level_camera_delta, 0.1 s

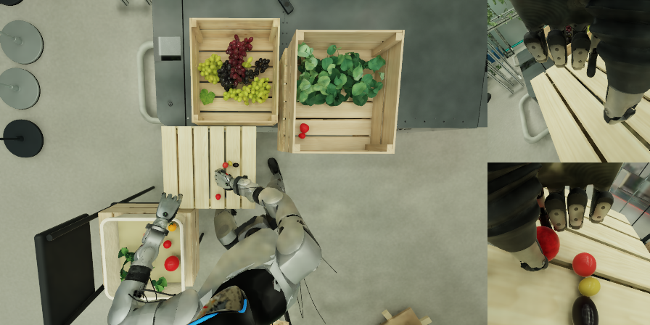R -89 859 -148, 0 100 0, -100 0 0, 32, tips -20 71 141, -20 120 145, -20 81 88, -31 82 80, -48 89 77. L -276 734 -236, -4 99 -11, 33 12 94, 53, tips 3 60 144, 2 129 144, 11 84 89, 24 88 82, 39 94 78. Camera 987, 0 99 -10, 100 0 0

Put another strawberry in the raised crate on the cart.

R500500500500500500468r500500500 L500500500500500500504t500500500i500499500
